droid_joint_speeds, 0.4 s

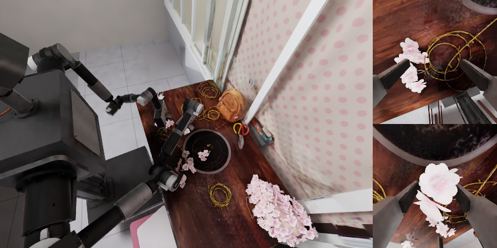R joints 152 -111 -119 -41 19 103 97, 515 31 63, -1 3 -100, -87 -50 0, 47. L joints -104 -97 142 -112 -7 115 -33, 411 113 77, 12 -15 -98, -40 -91 9, 82. Camera 315 -433 971, 21 48 -85, 92 -40 0

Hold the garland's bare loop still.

[0.00, 0.00, 0.00, 0.00, 0.00, 0.00, 0.00, 0.57, 0.19, -0.06, 0.10, -0.23, 0.22, -0.10, 0.85, 0.00]
